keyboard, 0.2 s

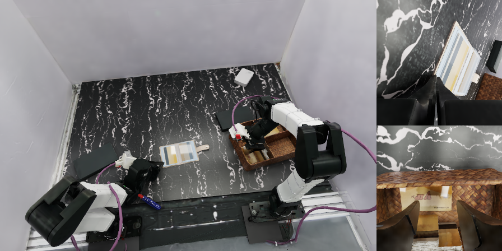R 225 828 424, -51 85 -14, -30 -3 95, 51. L -141 876 368, 18 57 80, 37 -80 48, 0. Camera 891, -2 84 54, 100 2 0

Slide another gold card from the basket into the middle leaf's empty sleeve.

R> a1 L> f1
